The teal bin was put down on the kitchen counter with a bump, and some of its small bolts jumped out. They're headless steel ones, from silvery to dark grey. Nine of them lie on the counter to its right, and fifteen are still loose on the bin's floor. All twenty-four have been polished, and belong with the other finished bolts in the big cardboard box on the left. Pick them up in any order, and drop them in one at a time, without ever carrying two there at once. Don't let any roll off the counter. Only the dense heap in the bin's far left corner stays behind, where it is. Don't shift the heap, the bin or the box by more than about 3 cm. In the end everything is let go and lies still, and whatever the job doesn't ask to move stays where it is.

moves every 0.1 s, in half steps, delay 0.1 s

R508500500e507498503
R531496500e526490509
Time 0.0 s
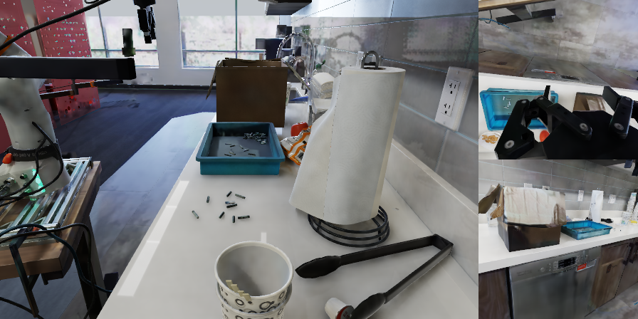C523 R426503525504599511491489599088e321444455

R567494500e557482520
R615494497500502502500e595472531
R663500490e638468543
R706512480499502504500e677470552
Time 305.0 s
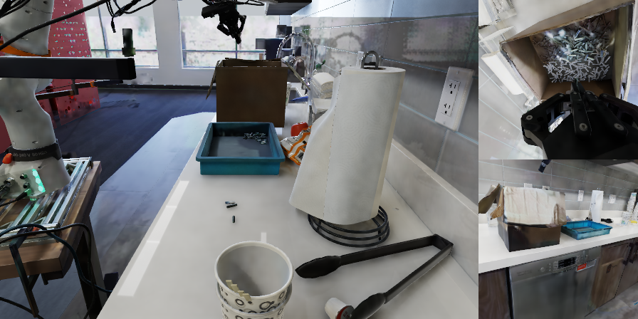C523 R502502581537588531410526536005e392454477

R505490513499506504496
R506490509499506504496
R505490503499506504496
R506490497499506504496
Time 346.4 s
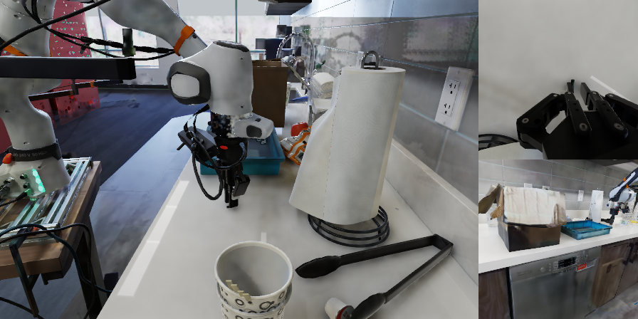C523 R497587401500600500455500589020e403462442

R511512494500500500481
R511508494500500500481
R509504496500500500484
R507504497500500500494
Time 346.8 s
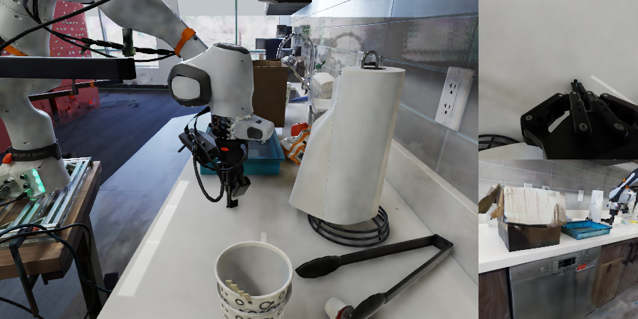C523 R498588401500600500455500589006e403463441

R504486501
R503466506
R503440536
R498416567
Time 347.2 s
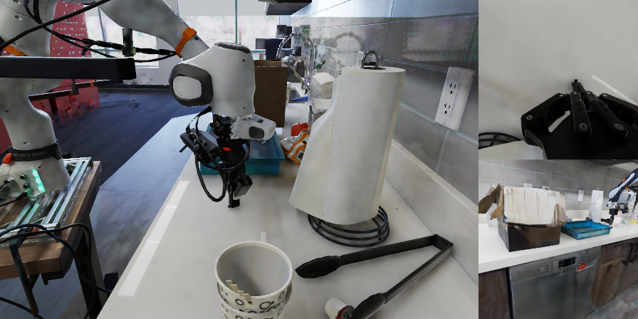C523 R500587400501600499455501589005e403463442

R492396607502500502496
R484384633
R475406606
R464412611503504504496
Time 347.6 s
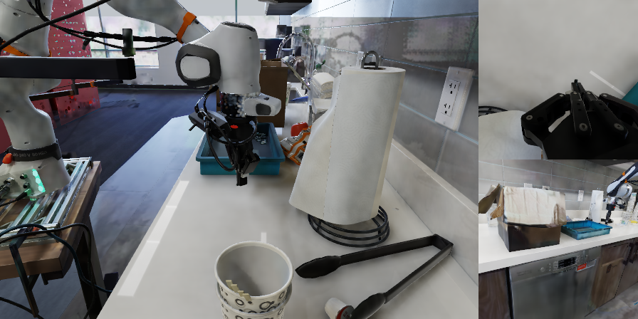C523 R504577413503600501453501588005e400459445

R458416610502504502496
R456412624502504502496
R457404640504504499496
R459398648504504499496
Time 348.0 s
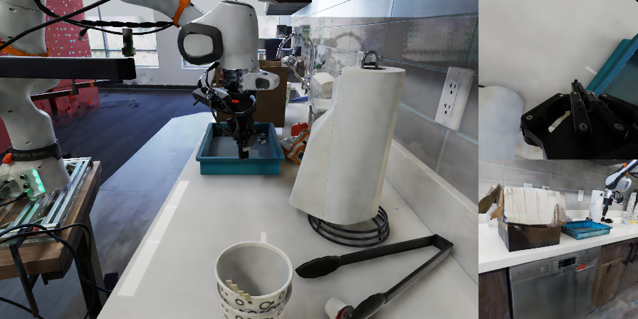C523 R505566429505600503453500588005e394454451

R457398649506504497496
R456400645506504497496
R456402643507504497496
R457404638507506497496
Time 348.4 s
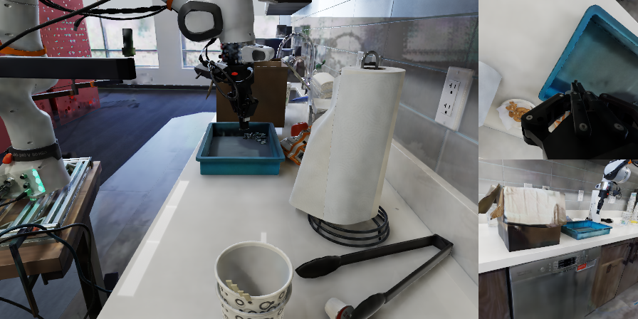C523 R506553450509599506453499588005e387449456

R459406638507506497496
R458408636507506495496
R460408636507504495496
R460408636507504495496
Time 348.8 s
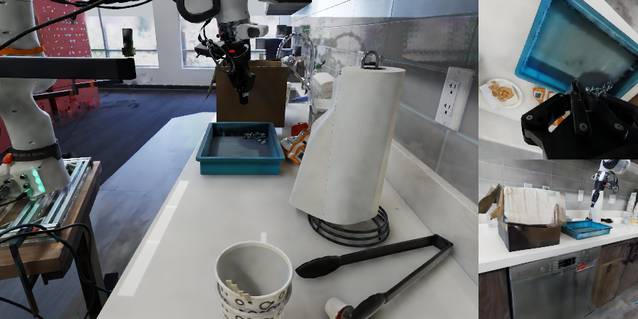C523 R506540472515598510453498588005e380446460

R462408633507504495496
R464408633507504497496
R470406632507504495496
R474406631507504495496
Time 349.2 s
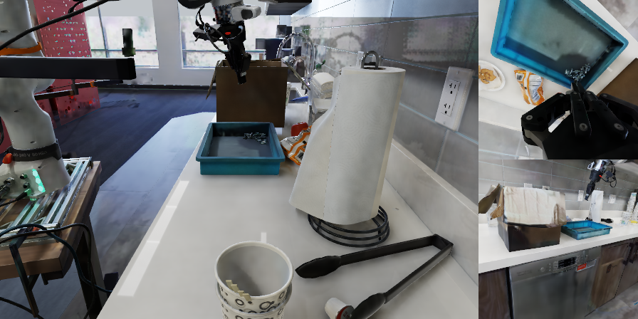C523 R505528493520597515452496588005e375444463

R476406631507506495496
R476406631507506497496
R478406630507504497496
R479420614506504497496
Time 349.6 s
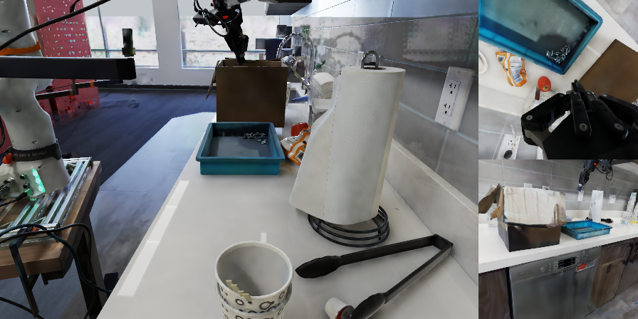C523 R504516514526595520452494588005e373443466

R482432599504504497496
R485448584502504500496
R489462581500504500496
R493472583500504498496
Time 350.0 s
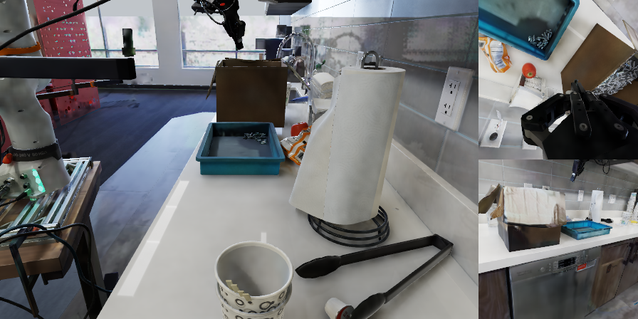C523 R503505531529592525452491587005e373443468

R495478584
R497486590500504498496
R499490594499504496496
R503492591499504496496
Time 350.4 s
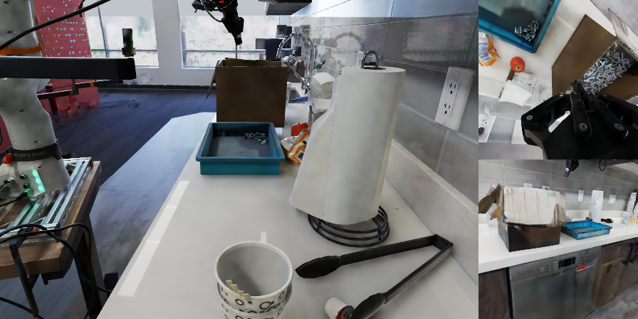C523 R502502544530591527452490587005e376445471

R506494595499506494496
R506494597501506494496
R508494594501506494496
R506494597501504494496
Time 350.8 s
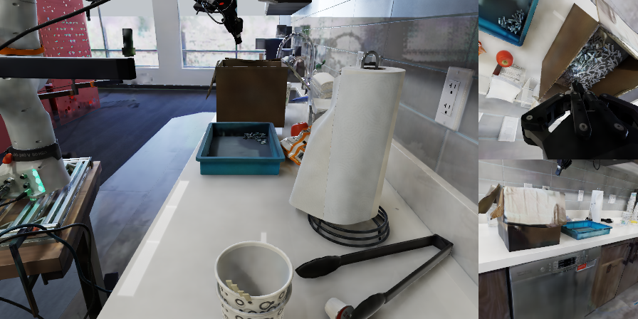C523 R502502558532590528452490587005e380447474

R507494590501504494496
R507492582499504496496
R507492568499504496496
R506492556499506496496
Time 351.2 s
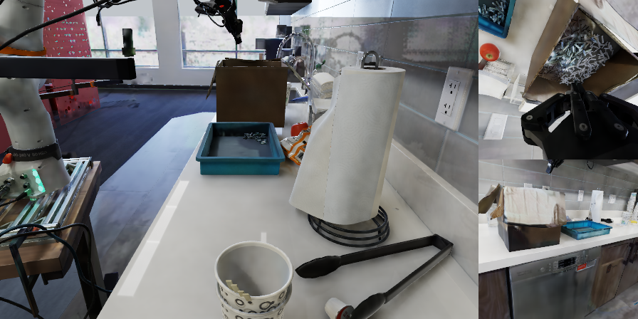C523 R502503571534589530451489587005e385450478

R506492544497506496496
R503492536497506496496
R502492530
R500492524
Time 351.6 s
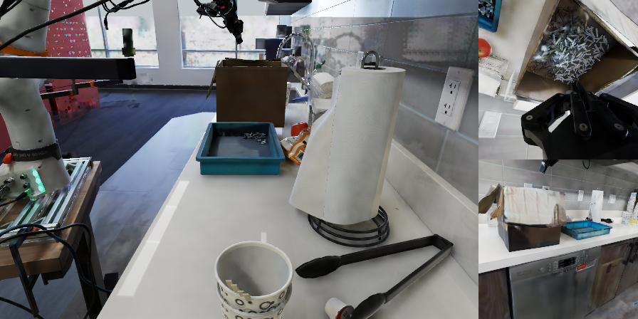C523 R503503578535588531452489587005e388453481

R500492520
R497494519
R497494519
R494494513496504499496
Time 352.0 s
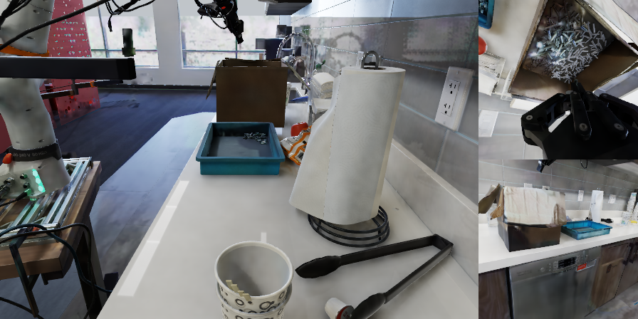C523 R504502582536588532452488587005e389454483

R495494507496504499496
R494494501494504499496
R493494497494504499496
R493494497494504499496
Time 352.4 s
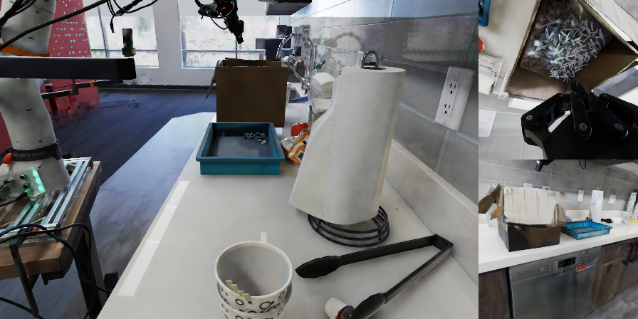C523 R504502584536588532451488587005e390455484

R491494498494504499496
R491496498496504501496
R493496495
R497498494
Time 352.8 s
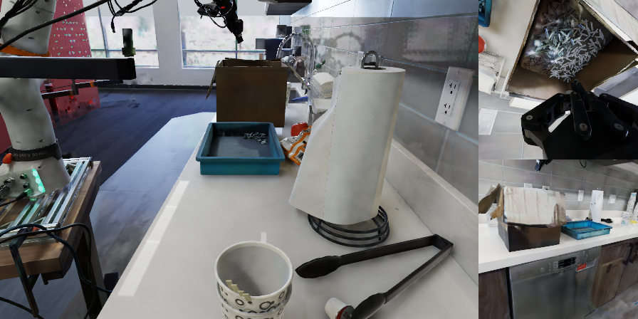C523 R503502584537588530452490587005e390455484

R499500492
R499500494
R499500496
hold
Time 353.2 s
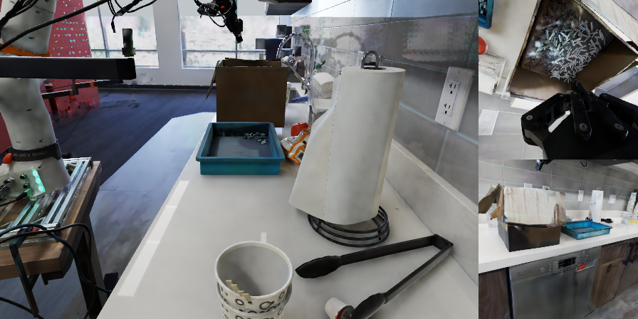C523 R503502584536588530453490588005e390455484

hold
hold
hold
R498494498496500503540
R497488496493500507540
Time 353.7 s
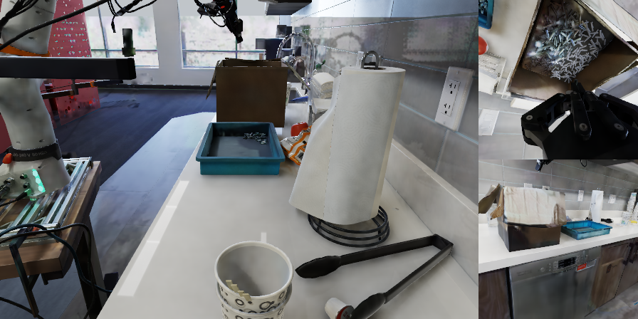C523 R503502583536588529453490588006e390455484

R490462492490500512540
R488438492488500514540
R469426475489500516540
R450424461489498516540
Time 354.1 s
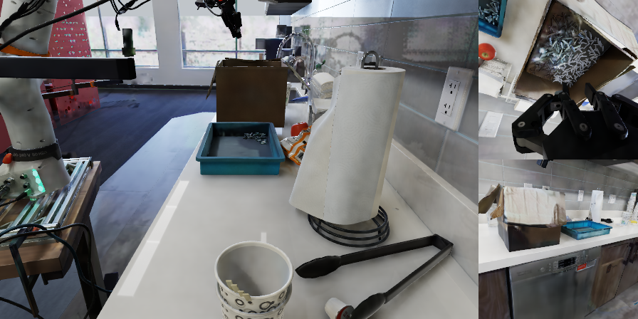C523 R499496580531592524454493589040e390455485

R455448464492498514540
R462468472496498509535
R471486485499496506525
R476498490499496506516
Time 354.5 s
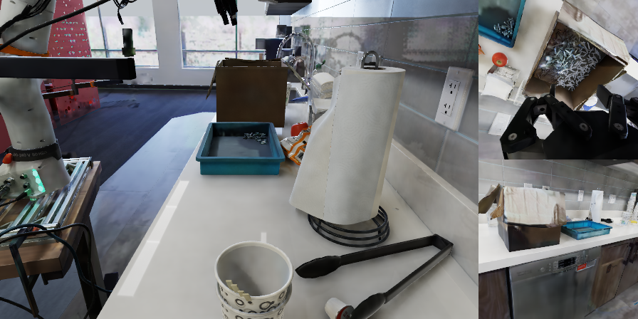C523 R494487575526595518455495589077e389455485

R476502492501496508507
R476504490501496508500
R476502490501496506500
R478502490501496506500
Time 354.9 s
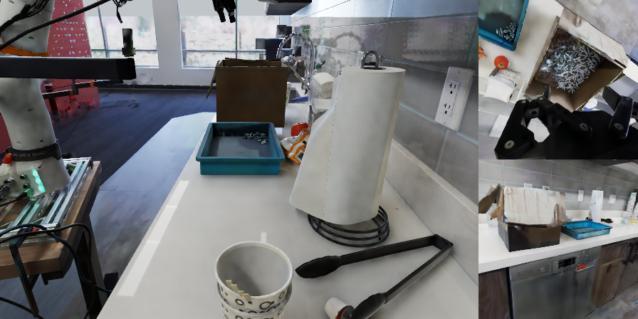C523 R491487573525595517456496589089e388454485

R482502491501496504500
R484504493503496504500
R487506494
R487508496503496504500
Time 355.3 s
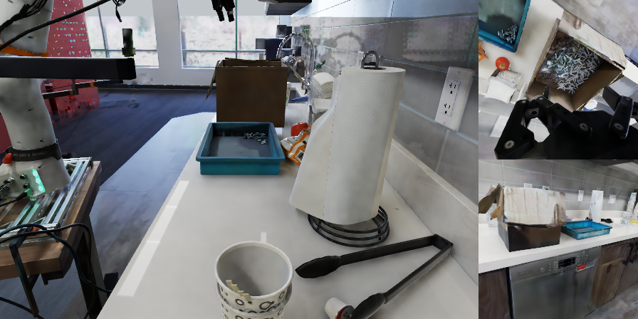C523 R490486573524596516456496590088e387454485

R489508496
R491508496
R493506495
R497502496
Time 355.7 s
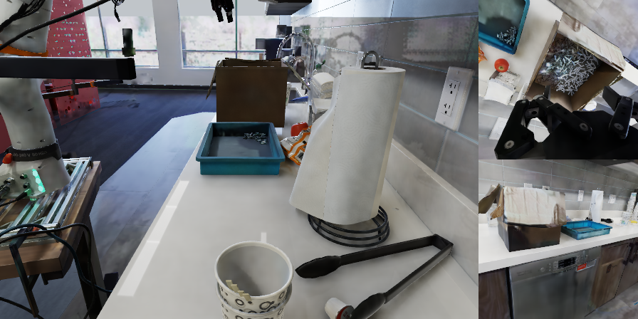C523 R489487572523596517455495589088e387453484

hold
R501500506
R501500508
R501500508
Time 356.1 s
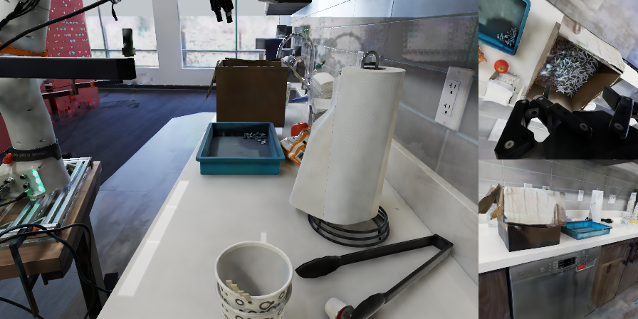C523 R489487571522596517454494589088e386452483

R503500504
R504498501
R504498499
hold
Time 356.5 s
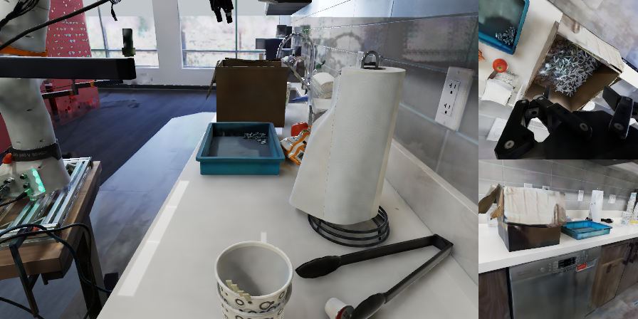C523 R489487572522596518454494589088e386452483

hold
hold
hold
hold
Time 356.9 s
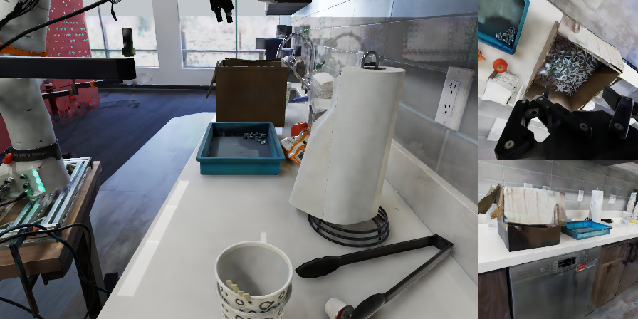C523 R489487572522596518454494589088e386452483

hold
hold
hold
hold
